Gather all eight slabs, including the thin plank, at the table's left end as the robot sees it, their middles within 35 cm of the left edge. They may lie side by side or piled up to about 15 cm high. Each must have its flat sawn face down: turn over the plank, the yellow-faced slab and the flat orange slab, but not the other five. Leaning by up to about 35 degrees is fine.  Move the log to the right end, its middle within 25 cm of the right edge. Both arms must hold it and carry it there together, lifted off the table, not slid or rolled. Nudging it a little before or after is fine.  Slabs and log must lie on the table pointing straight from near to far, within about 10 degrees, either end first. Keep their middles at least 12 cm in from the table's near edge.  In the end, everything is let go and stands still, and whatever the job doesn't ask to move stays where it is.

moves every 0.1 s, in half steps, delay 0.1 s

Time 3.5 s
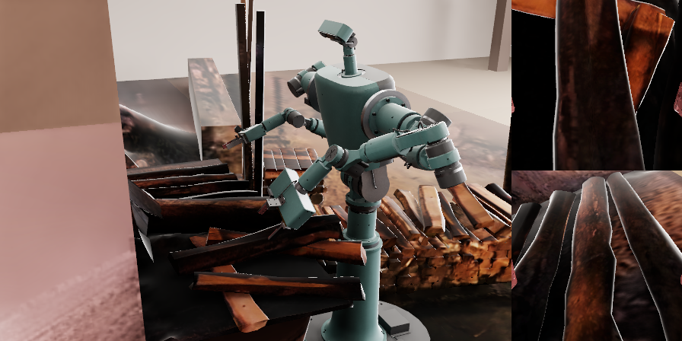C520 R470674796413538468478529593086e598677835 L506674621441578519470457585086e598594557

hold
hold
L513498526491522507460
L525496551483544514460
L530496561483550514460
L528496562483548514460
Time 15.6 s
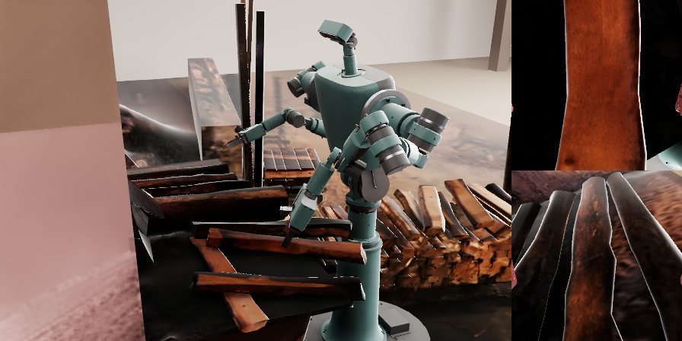C520 R470674796413538468478529593086e598677835 L521693637456590506512499599088e568592571

L501534502
L503526500
L502514499500498500460
L500504500500498500460
L500500500500500500460
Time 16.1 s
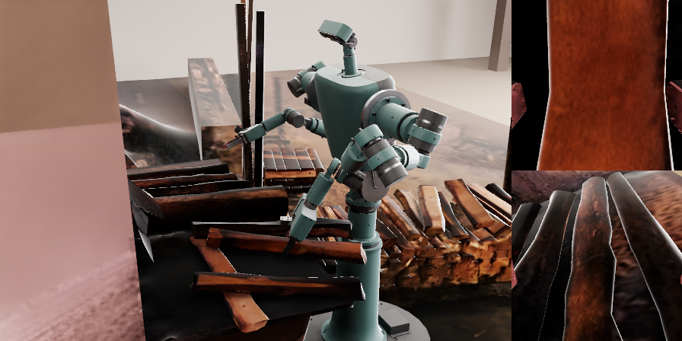C520 R470674796413538468478529593086e598677835 L521700637456590506511499599064e566599570

L500500500500500500460
L500500500500500500460
L499500498500500500460
hold
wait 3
L500492500
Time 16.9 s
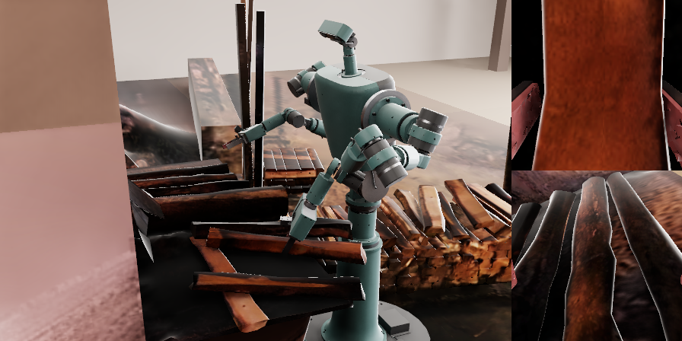C520 R470674796413538468478529593086e598677835 L521700637456590506511499599056e566599571

L500484500
L502470496500492500460
L505456491500484500460
L507470479500472500460
L512488473498460501460
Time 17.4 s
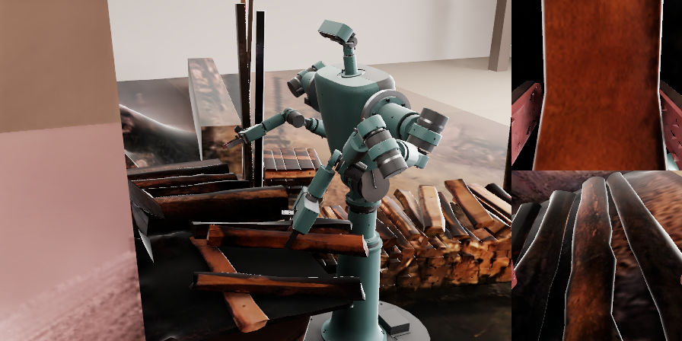C520 R470674796413538468478529593086e598677835 L522694635457590502502499600053e567594571

L515504473498460501490
L513512477500464500490
L509524488500480500490
L502534499
L500530500
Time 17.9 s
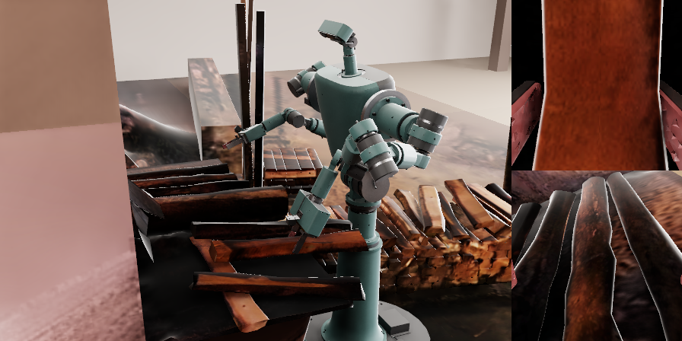C520 R470674796413538468478529593086e598677835 L525697630458590489473500596053e563597574

L500522500
L500510500
hold
L500500500
hold
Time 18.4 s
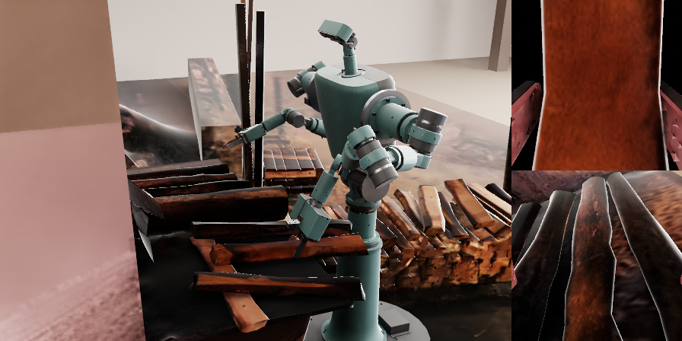C520 R470674796413538468478529593086e598677835 L525700630458590489474499596053e562601573

hold
hold
hold
L500500500500500500514
L500500500501500502514
L500500500501500502510
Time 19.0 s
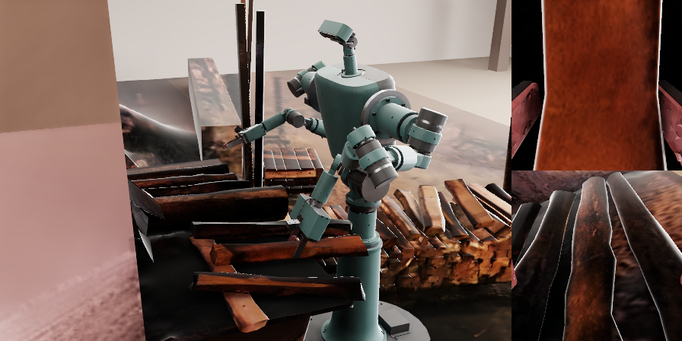C520 R470674796413538468478529593086e598677835 L525699630458590489474499597062e562600573

hold
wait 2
L500464500
L500430500
L495416497
L497418492
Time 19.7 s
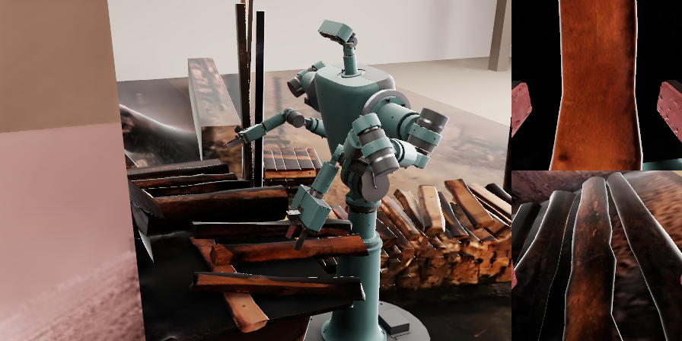C520 R470674796413538468478529593086e598677835 L525690630458590489474499596067e566593573

L490442462500506500519
L484464431500510500519
L483490414501508502507
L483506407501510502500
L484512406503512500500
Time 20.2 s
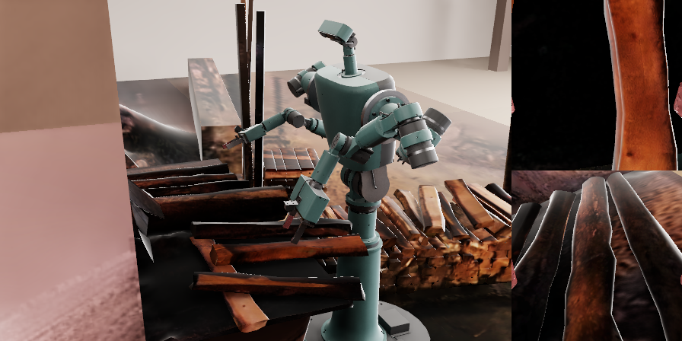C520 R470674796413538468478529593086e598677835 L522680615457590492482500598086e587586563

L484512406503512500500e597554459
L484512406501510502500
L484512406501510502500
L483512407501512502500
L483512407503512500500
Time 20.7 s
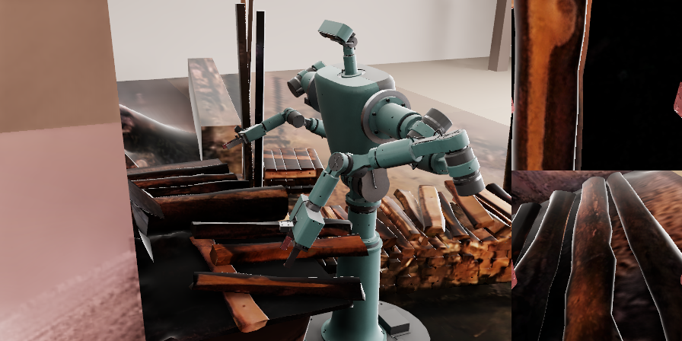C520 R470674796413538468478529593086e598677835 L518684590456590498496500600086e609598555

L490506449
L497500490
hold
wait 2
L488520501
L476542501
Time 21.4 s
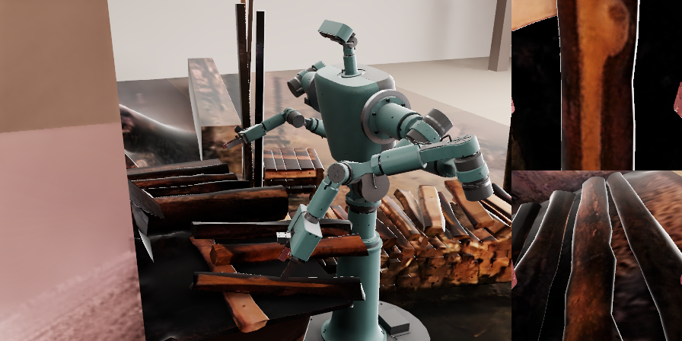C520 R470674796413538468478529593086e598677835 L515685581456590501499499600086e613600554

L486552501
L497552502
L500546503
L501542502
L501532502
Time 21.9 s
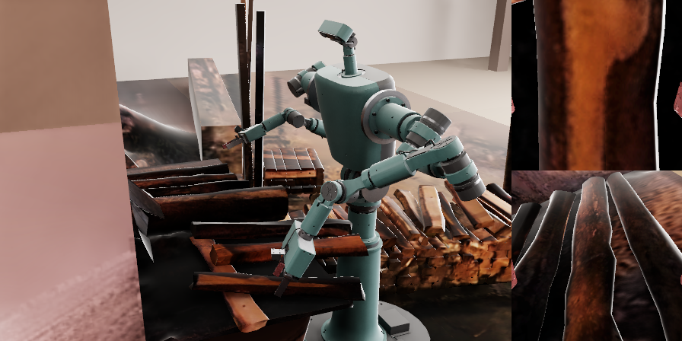C520 R470674796413538468478529593086e598677835 L513698581456590501499498600086e606601554

L503526500
L502514499500502500460
L500504500500502500460
L500500500500500500460
L500500500500500500460
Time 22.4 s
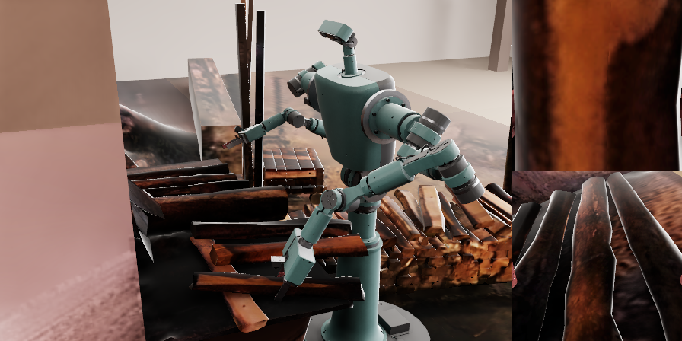C520 R470674796413538468478529593086e598677835 L513702581456590501500498600067e604603554

L500500500500500500460
L500500500500500500460
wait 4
L500490500
L500478500
L508458507500496500490
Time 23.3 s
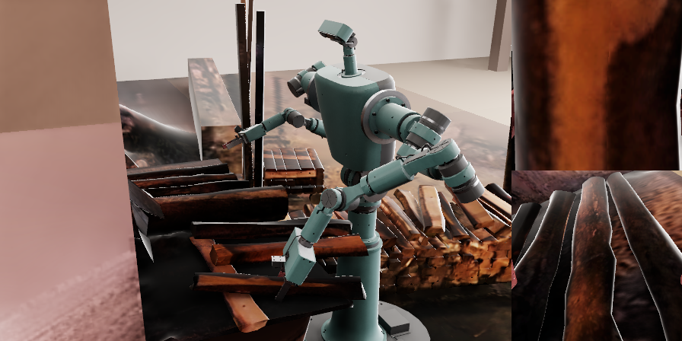C520 R470674796413538468478529593086e598677835 L513701581456590501500498600067e605603554

L517440515498492501490
L543458535498480501490
L565480553500470500490
L575496563500470500490
L577500562500470500490
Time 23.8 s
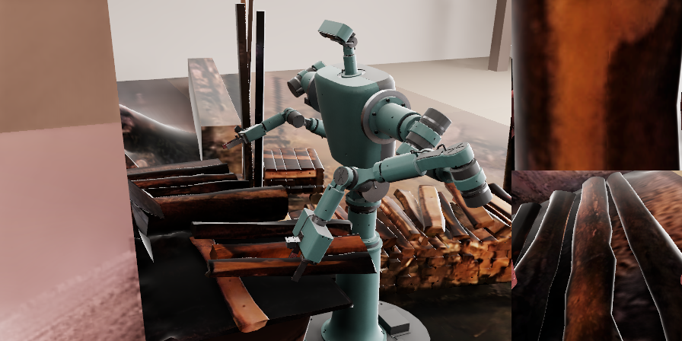C520 R470674796413538468478529593086e598677835 L524692590457590493482499598067e611605553

L560520544500476500490
L543534532500482500490
L525538519499492498490
L508540507
L500530500
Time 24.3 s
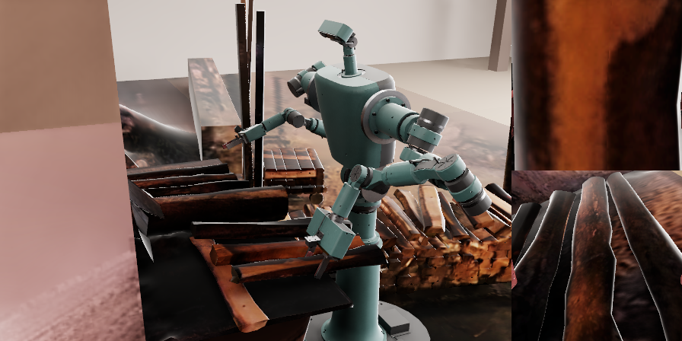C520 R470674796413538468478529593086e598677835 L536698599459590486465499594067e609611553

L498520501
L500510500
hold
hold
hold
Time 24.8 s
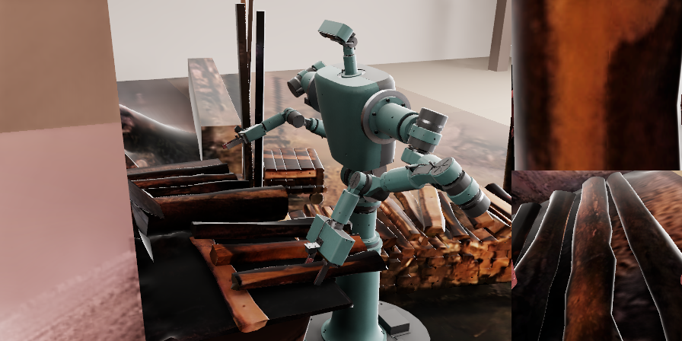C520 R470674796413538468478529593086e598677835 L536702599459590486465499594067e607613553

L498500501500500500514
L498500501500500500514
L500500500500500500510
hold
hold
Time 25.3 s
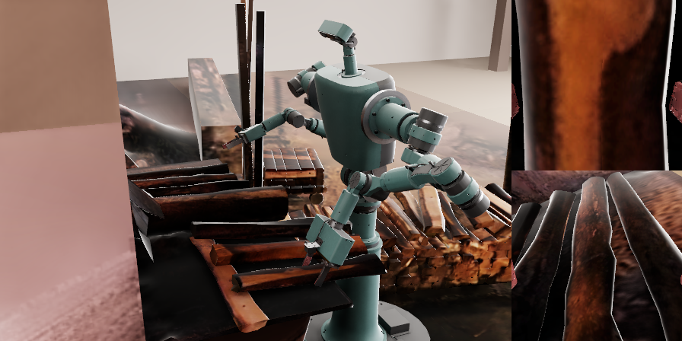C520 R470674796413538468478529593086e598677835 L536702599459590486465499594081e607612553

hold
L500464500
L500426500
L489416499501492502506
L479418499502486503506
L457448501506470501500
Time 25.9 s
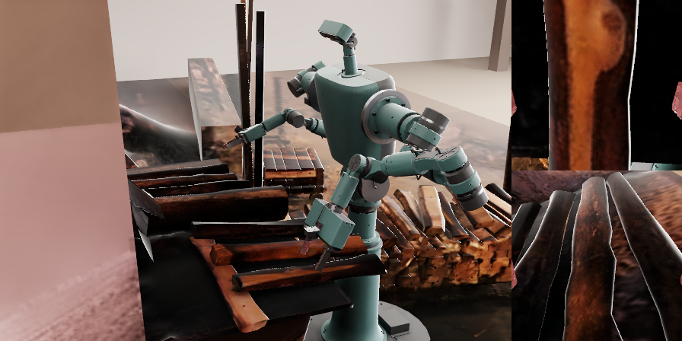C520 R470674796413538468478529593086e598677835 L535688600460590485462498592085e606605554

L440480501509456498500
L434492504509456498500
L437500504509454498500
L437502504509452498500
L438502505509454498500
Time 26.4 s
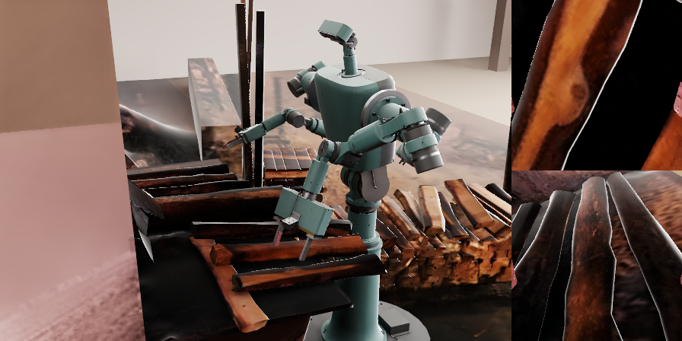C520 R470674796413538468478529593086e598677835 L519683600468592478427491568086e585586564

L437502507510454497500
L437504507510454497500
L437504507510452497500
L439504507510452497500
L438502505509452498500
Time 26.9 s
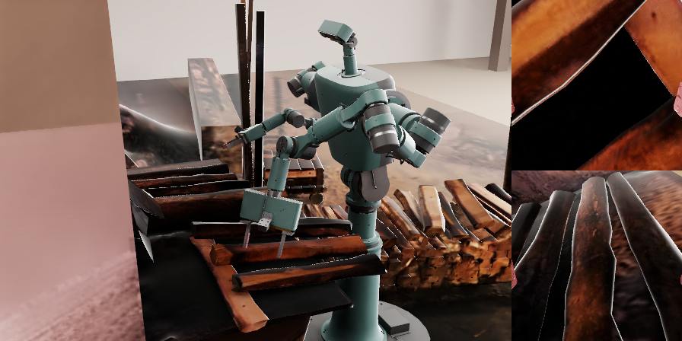C520 R470674796413538468478529593086e598677835 L502684600481595476405488528086e566581578

L437502504509452498500
L439504507510452497500
L438504505512452499500
L437504504510452500500
L437504507510452497500
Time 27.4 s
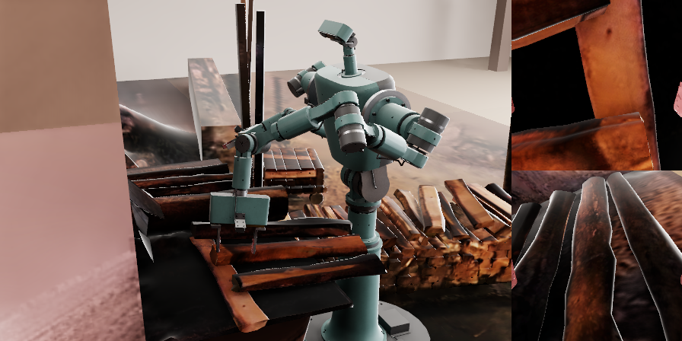C520 R470674796413538468478529593086e598677835 L484684601493598479402489482086e552585591

L466504509506474498500
L492504503
hold
hold
hold
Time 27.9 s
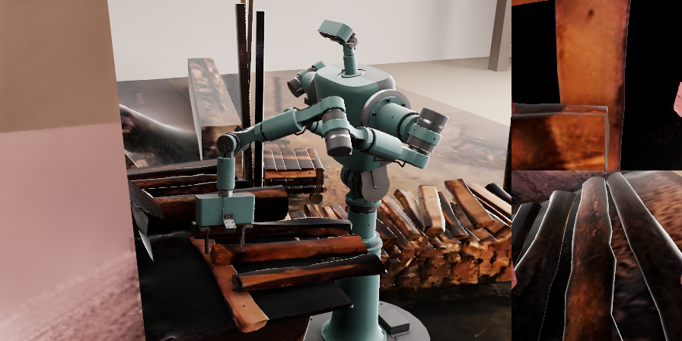C520 R470674796413538468478529593086e598677835 L478685603497598482406491466086e546590597

L504522492
L507546487500502500500
L505554491
L499550496
L499540498
L497532500
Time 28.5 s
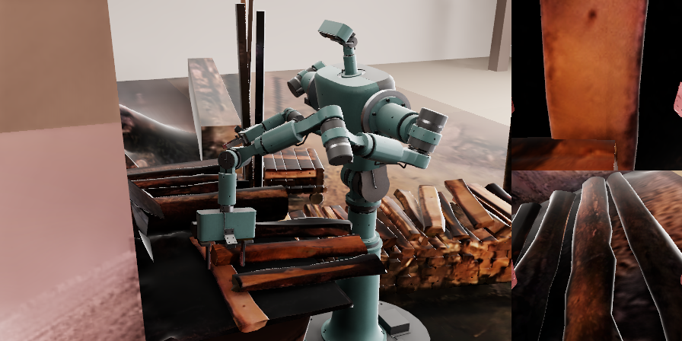C520 R470674796413538468478529593086e598677835 L479695600497598482406491467086e545595596

L497526500
L500524500
L500512500
hold
hold
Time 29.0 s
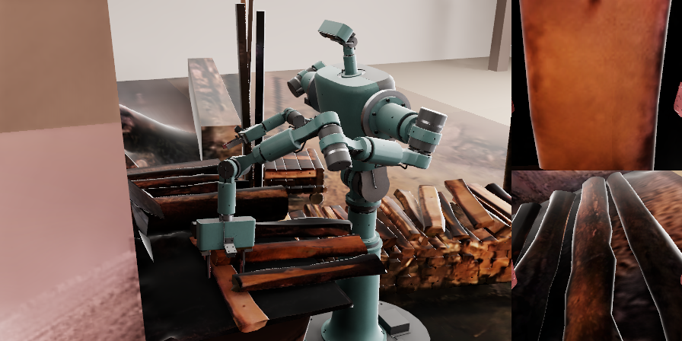C520 R470674796413538468478529593086e598677835 L479701600497598482406491466086e544598596

hold
L500504500
L500506500
hold
L500504500
L500506500
L500506500
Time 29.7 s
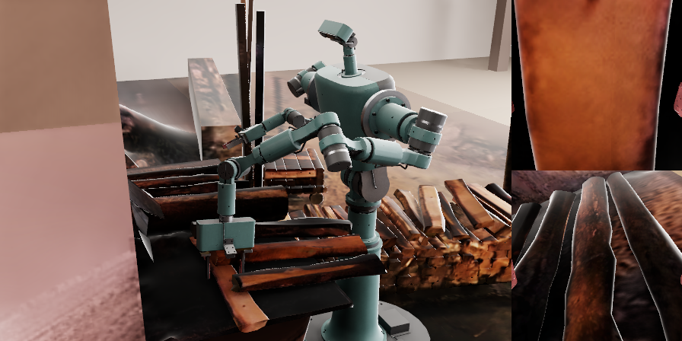C520 R470674796413538468478529593086e598677835 L479702600497598482406491467086e544599596

L500504500
L500506500
L500504500
L500500500
hold
L500500500
L500498500
L500498500
L500496500
L500494500499502498500
L500496500499502498460
L500498500500500500460
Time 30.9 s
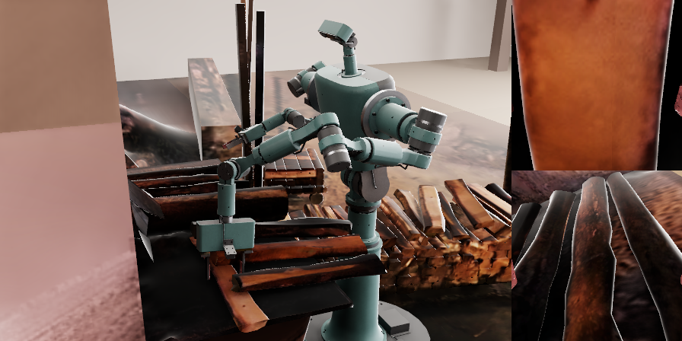C520 R470674796413538468478529593086e598677835 L479702600498598481406491467080e544599597

L500500500500500500460
L500500500500500500460
L500500500500500500460
L500500500500500500460
hold
